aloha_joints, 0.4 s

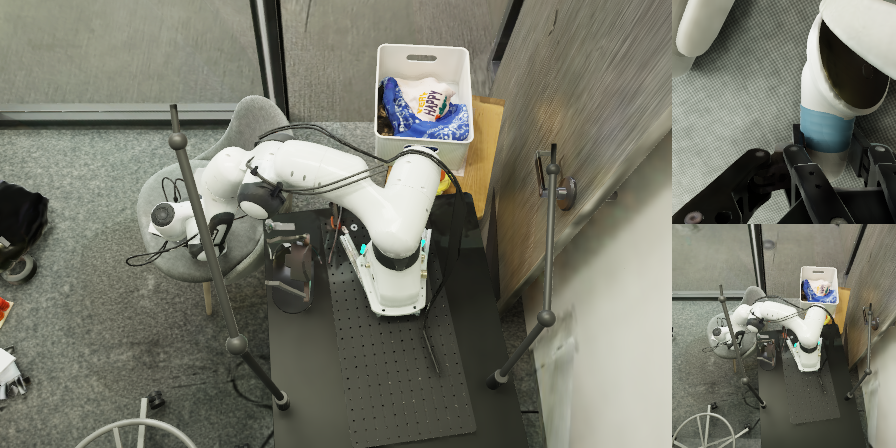R joints 65 89 5 -67 -35 154 -17, 594 -242 -154, -4 -18 -98, -41 90 -15, 35. Camera 211 587 1629, -4 -43 -90, -100 10 0
[1.127, 1.547, 0.082, -1.177, -0.613, 2.686, -0.304, 0.39]

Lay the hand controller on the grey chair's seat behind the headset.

[1.129, 1.567, 0.077, -1.157, -0.599, 2.694, -0.320, 0.00]
